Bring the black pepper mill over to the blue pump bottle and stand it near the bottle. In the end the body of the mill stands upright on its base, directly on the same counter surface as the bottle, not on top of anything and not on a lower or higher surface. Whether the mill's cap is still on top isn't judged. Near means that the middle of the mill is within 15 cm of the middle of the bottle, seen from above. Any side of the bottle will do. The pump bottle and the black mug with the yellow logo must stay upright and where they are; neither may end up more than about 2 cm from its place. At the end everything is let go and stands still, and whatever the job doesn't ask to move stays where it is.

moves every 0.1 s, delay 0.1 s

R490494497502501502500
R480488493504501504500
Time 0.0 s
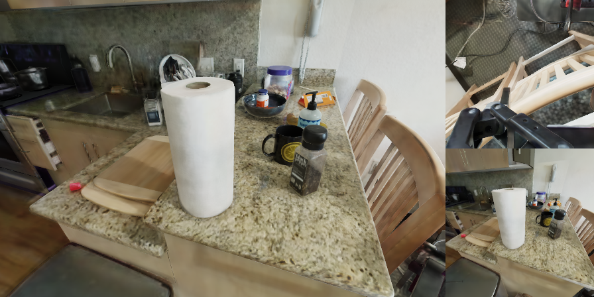C531 R646561371514599505423514438088e675479254

R467483489506502506500
R456478485508503508500
R456477483509503508500
R455478481509503509500
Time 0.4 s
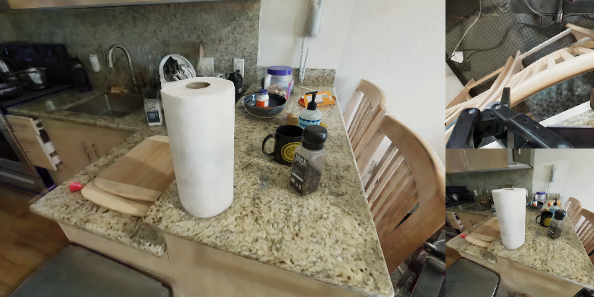C531 R639558369511599508422514439088e676480252

R454481479509503510500
R453484478509503510500
R464488482508503508500
R464490481508503508500
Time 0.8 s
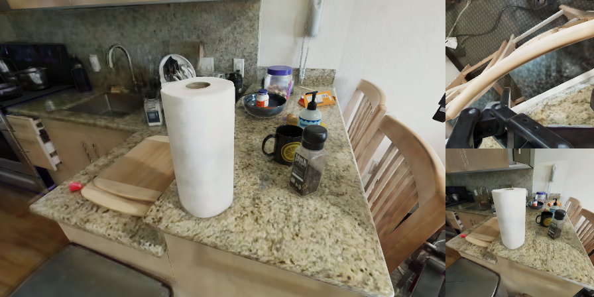C531 R626553365505599515420513441088e679483248

R461491481508504509500
R456490480508504510500
R465491482507503509500
R464492482507503509500
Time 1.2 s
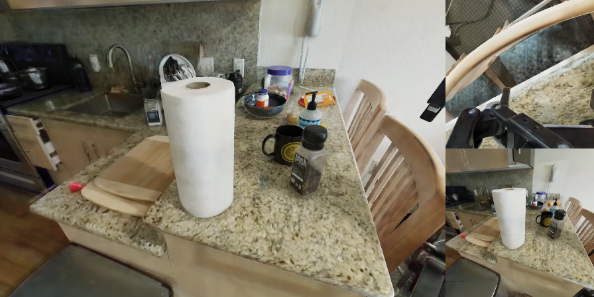C531 R615550361499598522419512443088e681486246

R462492481507503509500
R456492479508503510500
R466493482507503508500
R465494482507503508500
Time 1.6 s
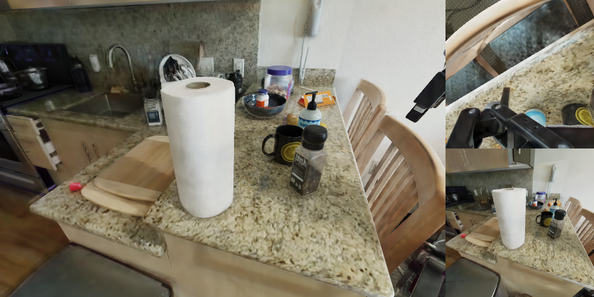C531 R604549357494596528417510445088e682487244

R463494482507503509500
R457494480508504511500
R467495482506503509500
R467496482506503509500
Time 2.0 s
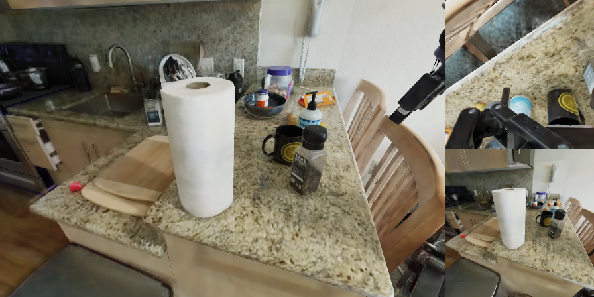C531 R592548354488593534416509447088e683488244

R465496482507503509500
R459496480508504510500
R468497483506503508500
R467498483506503508500
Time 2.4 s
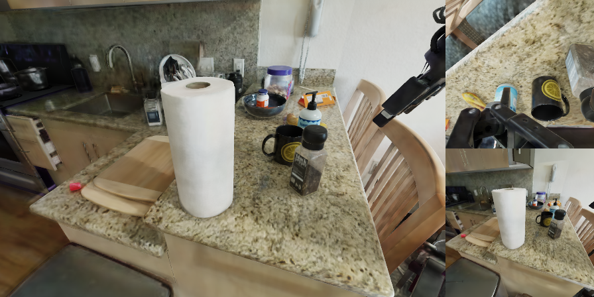C531 R581547349483590540414507449088e682488243

R464499484505503509500
R461499484506503509500
R468501486504503507500
R470502488503502506500
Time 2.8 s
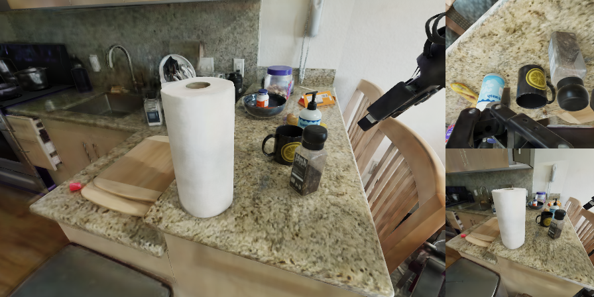C531 R572547345478585547413505451088e681489242

R473502490501502506500
R475502492501502506500
R477502493501502505500
R480501494500502504500
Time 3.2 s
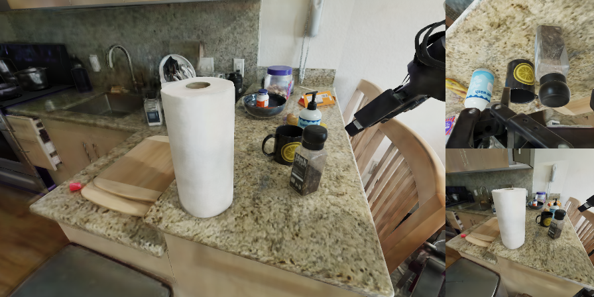C531 R565547342475583550413503452088e679488242

R485500496500502504500
R487498497499502503500
R487497498499502503500
R486497498499502503500
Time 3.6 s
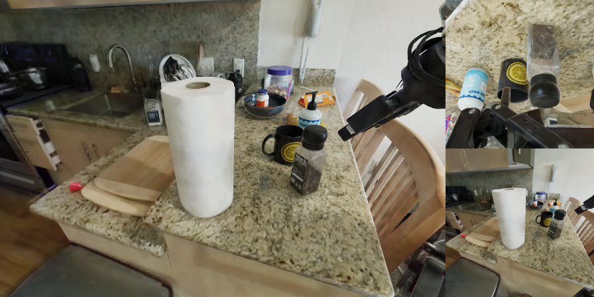C531 R562548340474582551413503452088e678487242

R484497498499502502500
R485497498499502502500
R487497500499502502500
R490496501499502502500
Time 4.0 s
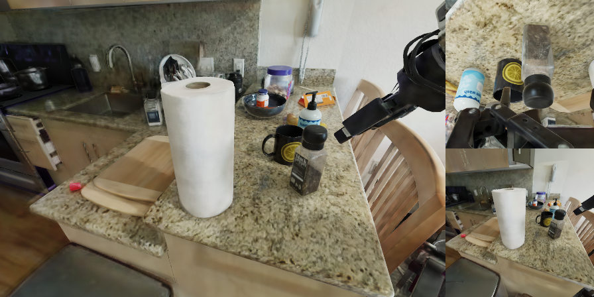C531 R559549339474582551413502451088e677486242

R493496502499502502500
R494496502499502502500
R494495502499502502500
R494495502499502502500
R495496502
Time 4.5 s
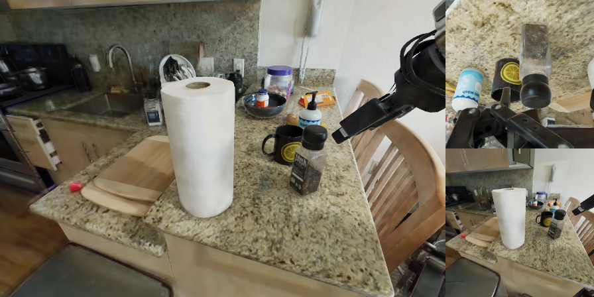C531 R558549339474582551412502452088e676486243

R496498502
R498499501
hold
hold
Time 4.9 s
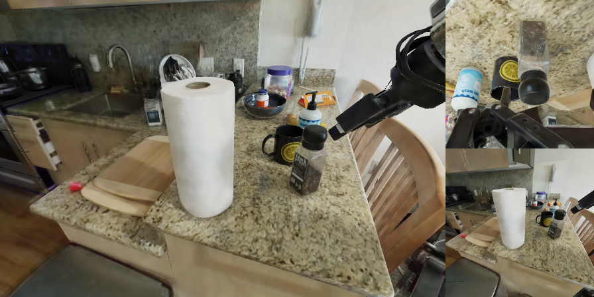C531 R557548340473582551412501453088e674485243

hold
hold
R499510505502500501500
R498519511503500502500
R497532518505501503500
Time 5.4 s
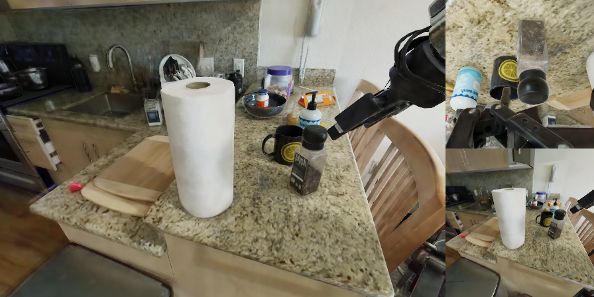C531 R556548340473581551412500453088e673485243

R498542525506501502500
R500538522506501501500
R499538524506501501500
R497537525507500501500
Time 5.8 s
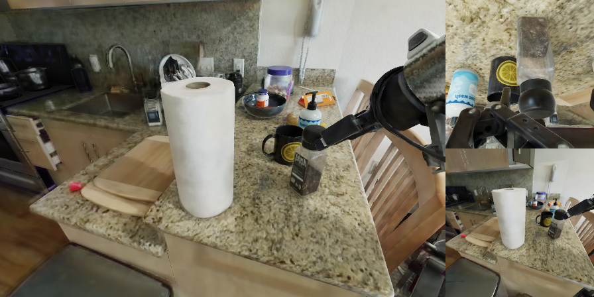C531 R554558346470578555411498454088e666482244

R498531522506500501500
R498532522504500499500
R497531521503499499500
R497522515
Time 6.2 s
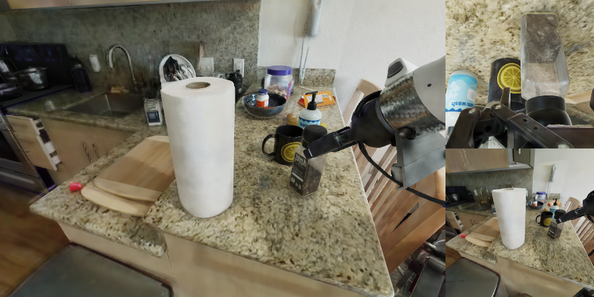C531 R552567352469575559411498455088e655480246

R498517511
R499512507
R499507503
R499504501
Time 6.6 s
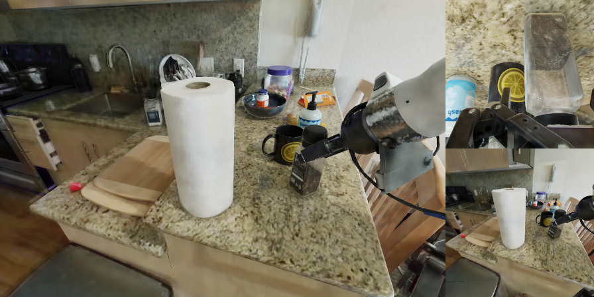C531 R551572356469575559411498455088e648478250

R499502501502499498493
R500501501502499498493
R500501501501499498489
hold
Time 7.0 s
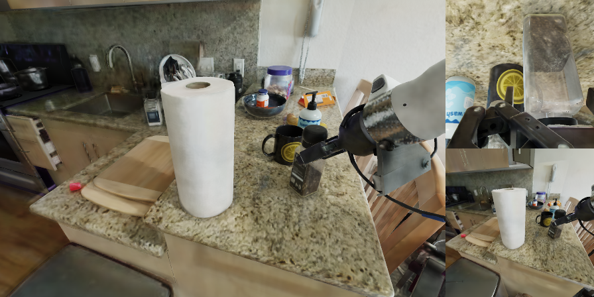C531 R551573356469575559411498455081e647478250

R501501501501499499493
R501501502
R501501502500500499465
R500500501500500500467
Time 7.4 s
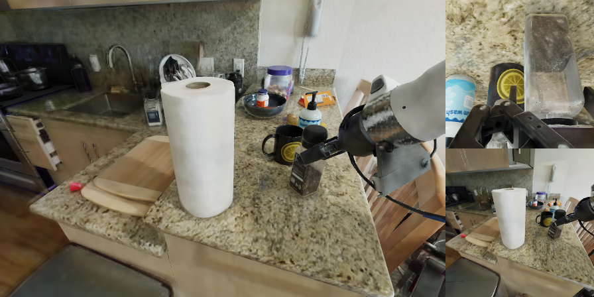C531 R551573356469574560411500454074e647478250

R500500500500500500468
R500500500500500500482
R500501500500500500489
R500501500500500500489
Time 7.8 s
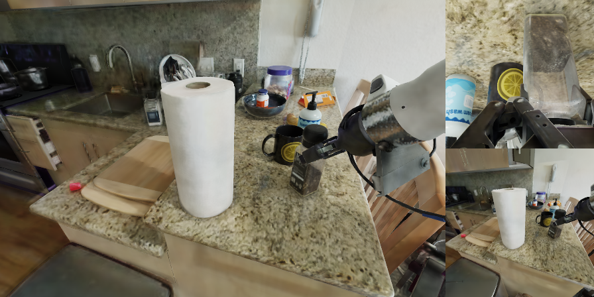C531 R551573356469574560411500454053e647478250

R500501500500500500489
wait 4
R500493500
R500485500
R500475499
R500467498
R499470496
R500477496
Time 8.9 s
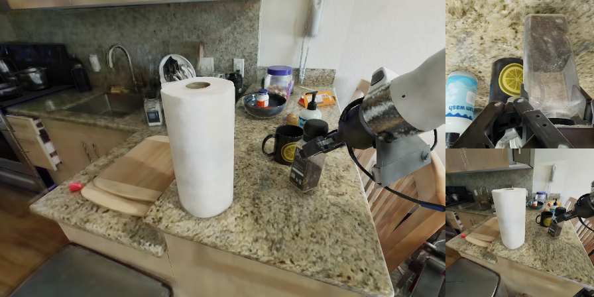C531 R551569357469575559411498455053e649477251

R502483496502498498490
R504487496502498498490
R505488496502498498490
R504488496502499498490
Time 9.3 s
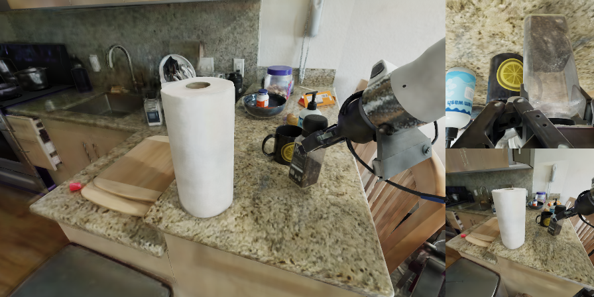C531 R550567357469575558411498455053e651477251

R504488496
R503490496
R503494498
R502498499
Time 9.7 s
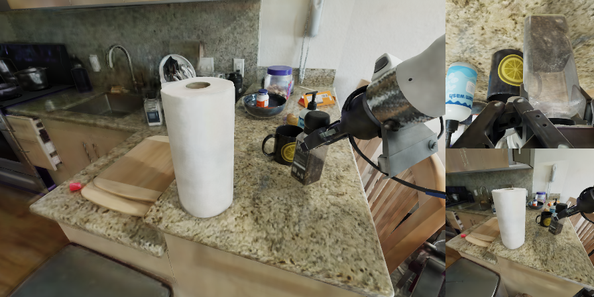C531 R551564356470575559411501454053e653478250

R502502500
R502505501
R501505501
R501505500
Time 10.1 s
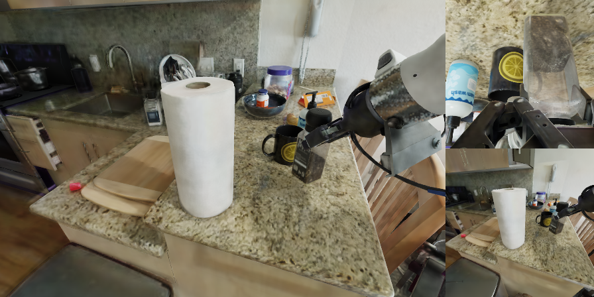C531 R551563356470574560411501454053e653478248

R500503500
R499502501
R498501501
R497501501
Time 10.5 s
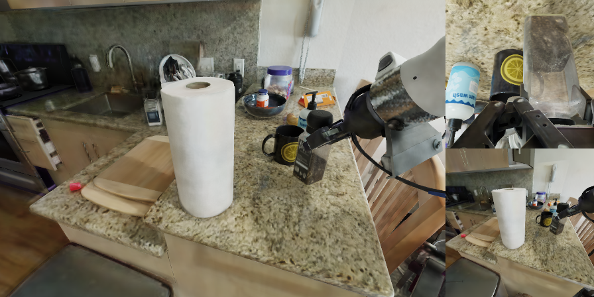C531 R552564356470575560411501455053e653478248

R497500501
R497500501
R497501501
R498501501
R498501501
R499502501
R499502501
hold
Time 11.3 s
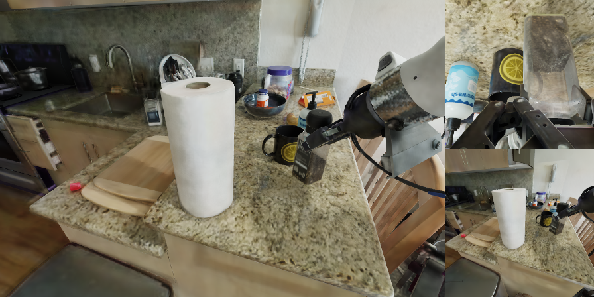C531 R551564356470574560411501454053e653478248

hold
hold
hold
hold
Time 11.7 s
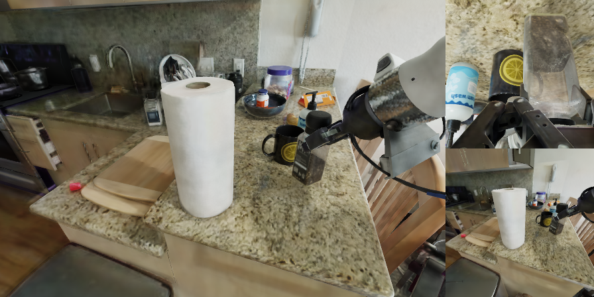C531 R551565357470575559411500454053e653478249

hold
R511495503
R522492507500502500490
R534490515500503501490
R543490519500505500490
R545491518501505500490
R544492520501505500490
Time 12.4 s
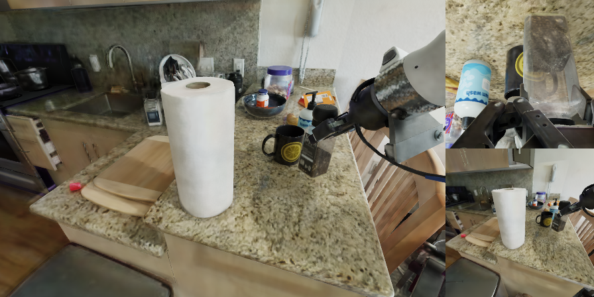C531 R558563363471575559410500457053e654477250

R542493523501505500490
R542494527502506500490
R533495521502505500490
R530501525502505500490
